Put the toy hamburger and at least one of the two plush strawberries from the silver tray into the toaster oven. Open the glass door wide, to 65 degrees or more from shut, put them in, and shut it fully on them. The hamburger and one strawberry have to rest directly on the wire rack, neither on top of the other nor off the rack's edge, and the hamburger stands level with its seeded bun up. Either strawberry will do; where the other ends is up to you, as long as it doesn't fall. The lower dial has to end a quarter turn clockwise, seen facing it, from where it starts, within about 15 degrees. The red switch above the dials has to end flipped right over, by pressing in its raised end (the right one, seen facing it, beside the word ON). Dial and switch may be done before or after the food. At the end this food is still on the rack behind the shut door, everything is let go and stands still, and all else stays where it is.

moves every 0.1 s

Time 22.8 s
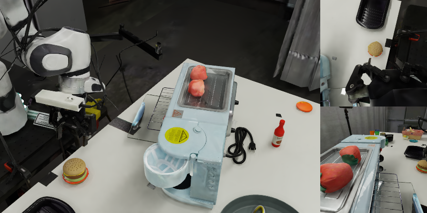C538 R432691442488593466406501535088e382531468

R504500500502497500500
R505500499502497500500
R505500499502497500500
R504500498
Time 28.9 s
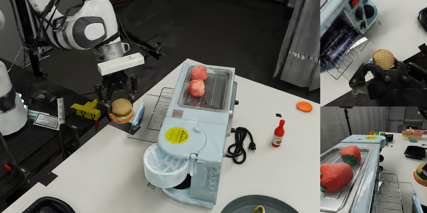C538 R470681473518594470413501451065e389532474

R550489553500462502490
R552492548500463502490
R556496537500464502490
R559499530499465502490
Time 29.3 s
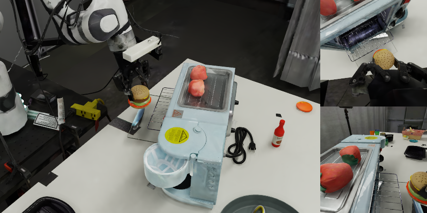C538 R485678486527594479436501423065e395534476

R562503523499466502490
R564504520500467501490
R561506517500469501490
R557507514500472501490
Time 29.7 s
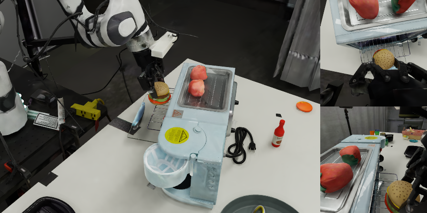C538 R502679491532594487464500407065e406538475

R542510510500480501490
R528512508501488501490
R515508507501494501490
R508503506501496500490
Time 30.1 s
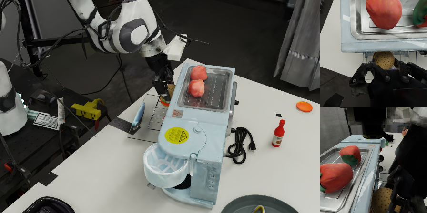C538 R510682493533594491474500403065e414543473

R503500505
R501500505
R500500504
R500500504
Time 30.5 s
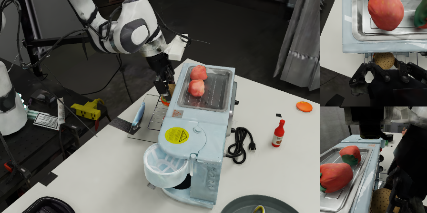C538 R511682493534594491476500403065e414543473

R500500504
R500500503
hold
hold
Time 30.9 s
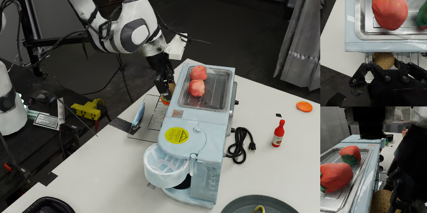C538 R511682494534594492477500403065e414543473

hold
hold
R500500500500501501519
R500500500500501501519
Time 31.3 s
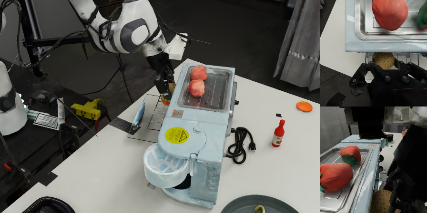C538 R511682494533594492477500403068e414543473

R500500499500501500519
R500499498500501500513
R501497498
R501496498
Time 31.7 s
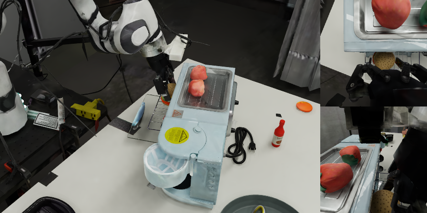C538 R511683494533594493477501403084e415543473

R501497498
R500497499
R499498499
R499498499
R499498499
R499498499
R490476502
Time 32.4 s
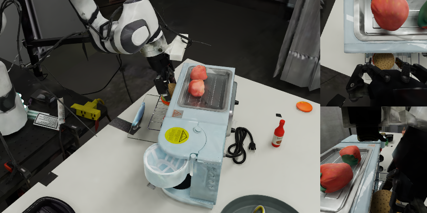C538 R511682494533594493476501403084e413543473

R481455504
R478435500498502500500
R474424494496505500500
R483423483495512499500
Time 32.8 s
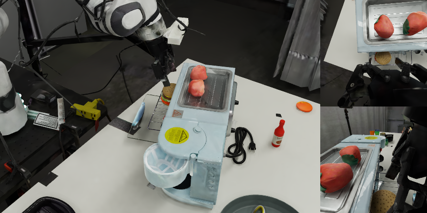C538 R510666496533594493471502404084e402537474

R492426475495518498500
R504441469496522498500
R515455466497525498500
R526473466498527498500
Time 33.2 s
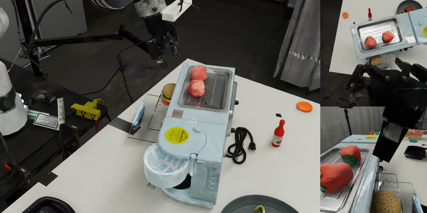C538 R511647488533593482452500412084e390532477

R534488467499527498500
R540497467498527498500
R545504466498527498500
R537507476499520499500
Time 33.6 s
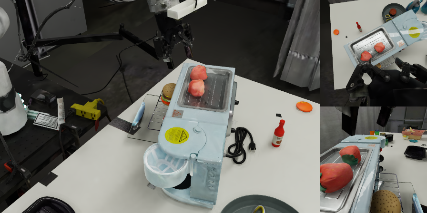C538 R519643478529592472430500428084e395534475

R527508486499512499500
R517507493499506500500
R510504497499503500500
R507502497
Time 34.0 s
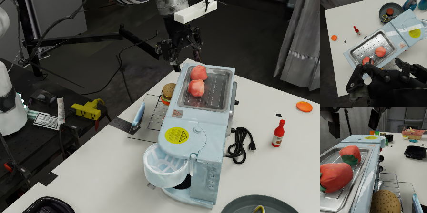C538 R523645476527592471426501433084e401536474

R506501497
R505502498
R504503499
R502503500
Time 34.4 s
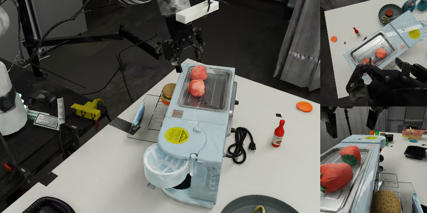C538 R524645476527592470425500434084e402536473

hold
hold
hold
hold
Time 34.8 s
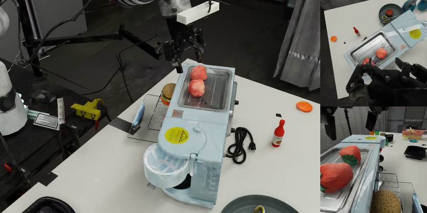C538 R525646476527592470425500434084e403537473

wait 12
R504510494500500500494
R509522487500500500494
R512531486500500500495
R514538488
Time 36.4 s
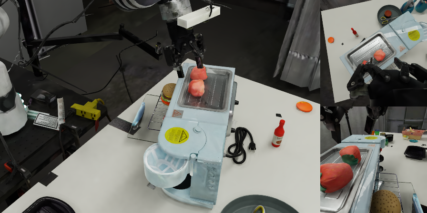C538 R525649472526591468425498434078e404538473

R517540492
R518539494
R517528497502499498500
R515518500502499498500
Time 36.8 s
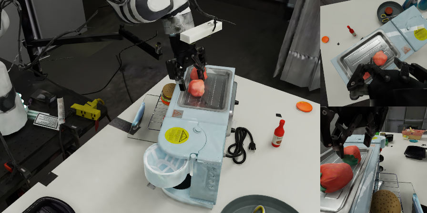C538 R526658469525591467425497434077e410540471

R513510502503499498500
R512505503503499498500
R510504503502499498500
R509505503
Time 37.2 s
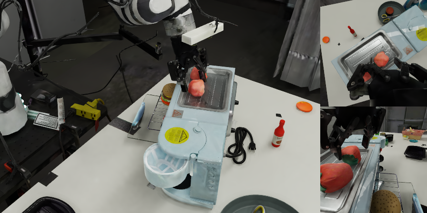C538 R528658469526591468425498434077e411541471

R508506502
R506506501
R504504500
R502502500
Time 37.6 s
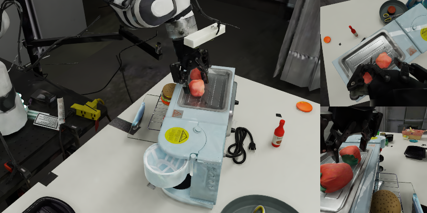C538 R530660469527591469425500433077e412542470

hold
R499498502
R498498502
R498498501
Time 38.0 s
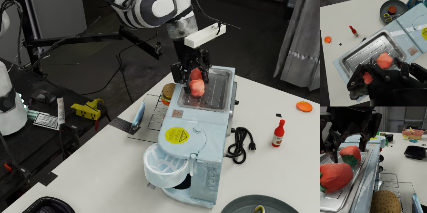C538 R530660470527591470425500433077e413542470

R498499499
R498499499
R498499499
R498499499
R498499499
R498499499
R498499499
R498499500
R498499500
R498499500
R498499499
R498499499500501500460
R498499499500501500460
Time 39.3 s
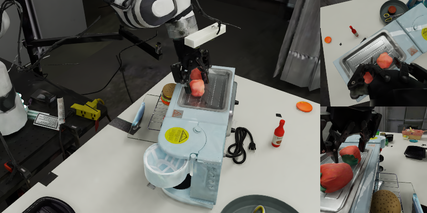C538 R530660470527591470425500434069e413542470

R498499499500501501460
R497500499500500501460
R498500500500500501460
R498500501500500500460
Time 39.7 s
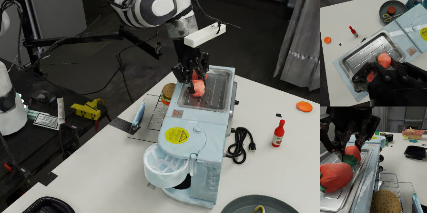C538 R530660469527591469425500434045e413542470

R498501501501500500460
R499501501501500500460
R499501501501500500460
hold
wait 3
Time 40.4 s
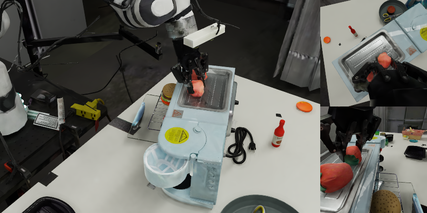C538 R529660469527591469425500434045e412542470

R501483501
R501466501
R492457501499497500490
R483455500498495500490
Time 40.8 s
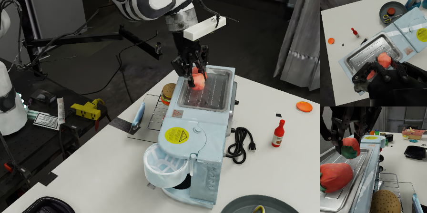C538 R529652470528592471425502434045e408539471

R460468502497490500490
R440482504497486500490
R428494505497483500490
R425500505498482499490
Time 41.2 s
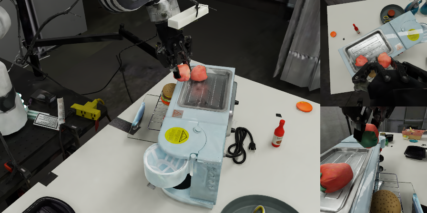C538 R516647472531591473434500425045e394534474

R435512502498484498490
R448522500498487497490
R469539497499491498490
R487553495499493498490
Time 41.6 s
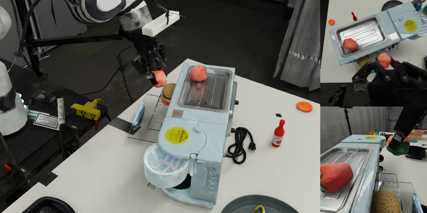C538 R499655472535590474443499418045e384531476

R502564495500496498490
R512572498
R520570501503499500490
R528564501504500500490
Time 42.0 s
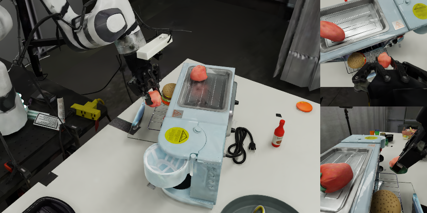C538 R496672470536590473444497417045e396534471

R530549502504500499490
R528539503503499499490
R523525503502499498490
R520514504
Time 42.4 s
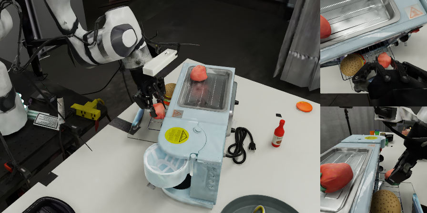C538 R500683470534590475444498417044e407539466

R518506504
R516503503
R515502503
R513503502
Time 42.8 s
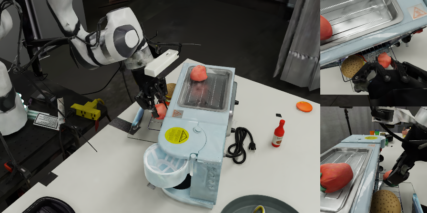C538 R501683470536590475444499417044e409540466

R511503502
R508504502
R505503501
R502502501
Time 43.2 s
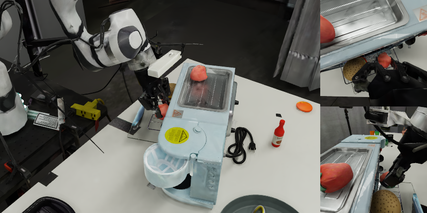C538 R504685471537590476445500417044e411541466

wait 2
R498498500
R498498500
R498498499
R498498499
R498498499
R498498499
R498498499
R498498499
R498498499
R498498499
R498498499
R498499499
R498499500
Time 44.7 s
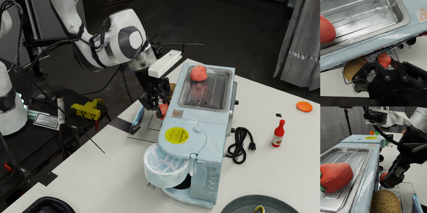C538 R504684471537590476445500417044e411542466

hold
hold
hold
hold
hold
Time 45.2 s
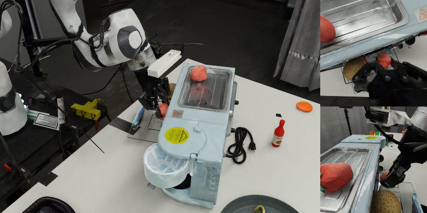C538 R504684471537590476445500417044e411541466

R500501500500500501518
R500501500500500501518
R500501500500500501518
R500501500500500500511
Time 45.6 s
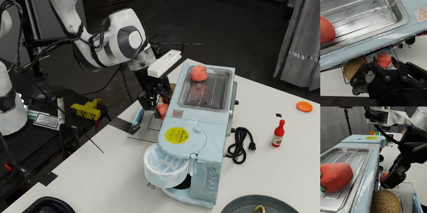C538 R504684471537590476444500417061e411541466

hold
hold
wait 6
R494486504
R488471508500501499500
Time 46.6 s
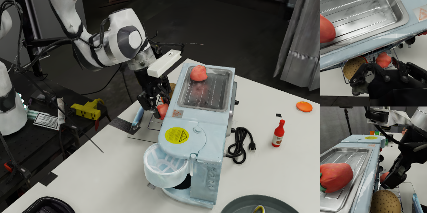C538 R503684471536590476444500417061e410541466

R482468511502508493500
R477469512504516486500
R474480509505521482500
R478488508505520483500
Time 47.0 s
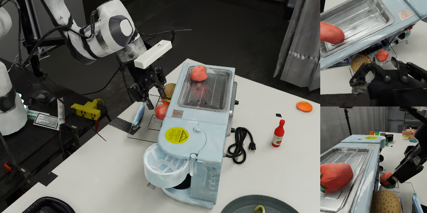C538 R498677475543586474435510424061e402537470

R480494508506522481500
R488495505505519484500
R488496507506524479500
R487497508507528475500
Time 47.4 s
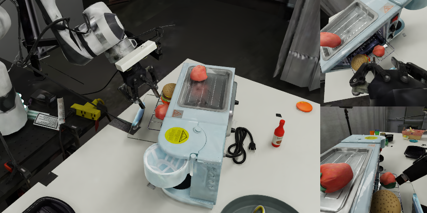C538 R493678476551581470424525440061e399535472

R487498511511530471500
R488499513514530468500
R493500514518526466500
R497502513521522465500
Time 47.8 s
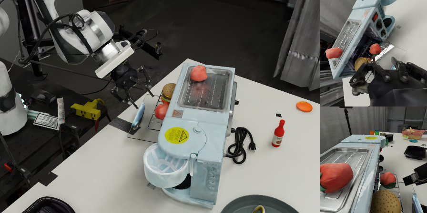C538 R489680480563569464422554468061e399535475

R503505514525517464500
R507510516528514464500
R511515517529510465500
R513518518529508467500
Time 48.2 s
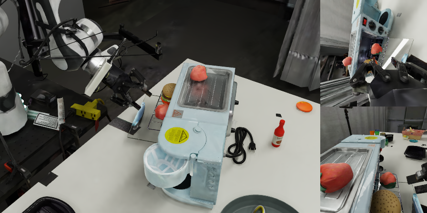C538 R489682482580552470444583494061e404538476

R518519516523505475500
R522520512517503483500
R527518508511502490500
R533516504506501494500
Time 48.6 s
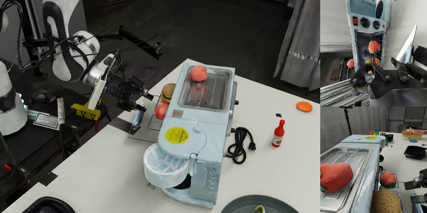C538 R493687484587543474458590509061e415543475

R528512502504501496500
R521508501503501497500
R514506502502501498500
R510503502
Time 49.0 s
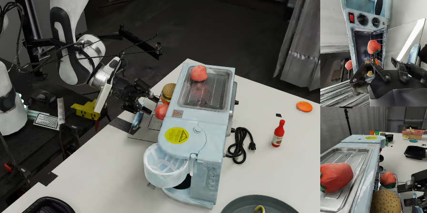C538 R497689484587542474459591511061e419546474

R509502502
R508501502
R507502502
R505502502
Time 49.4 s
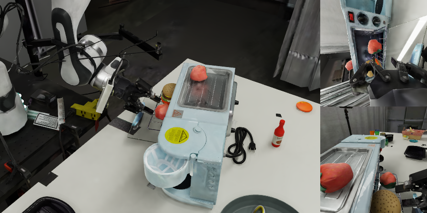C538 R499689484587541474460591512061e420547474

R503502501
hold
hold
R499498501
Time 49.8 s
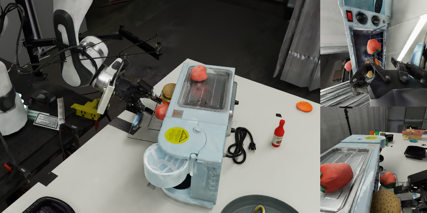C538 R499690485587541474461591512061e421548474

R499498501
R499498500
R499498500
R499498499
R499498499
R499498499500500500460
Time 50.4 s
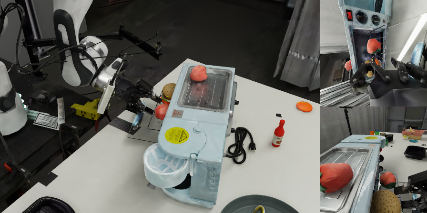C538 R499690485588541474461591512060e421548474

R499498499500500500460
R499498499500500500460
R499498500500500500460
R499498500500500500461
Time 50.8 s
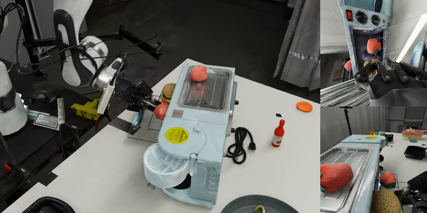C538 R499690485588541474461591512025e421548474

R499498500500500500470
R499498500500500500479
R499498500500500500489
R500497499500500499492
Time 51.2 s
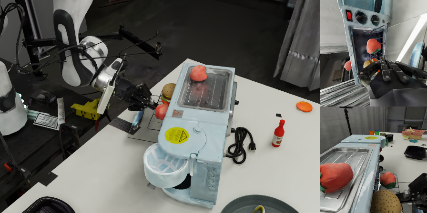C538 R499690485587541475460591512007e421548474

R500497499500500499492
R500497499500500499492
R500497499
R500497499
R500497499
R500497499
R510497497
R521497494
R531497492
R541497490
R548497488
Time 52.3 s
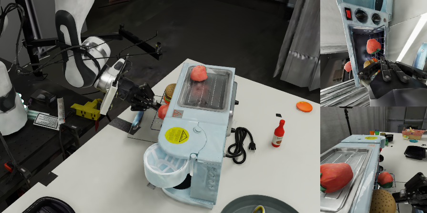C538 R503690484588541475460591513008e422548473

R552498487
R553498487
R554498487
R544498489
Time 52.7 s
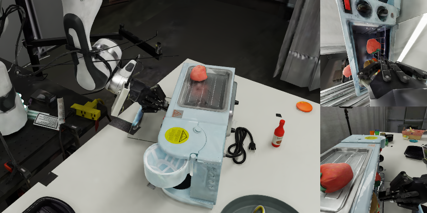C538 R511690482588541475461591513008e424550472

R534498492
R524498494
R519499495
R517499496
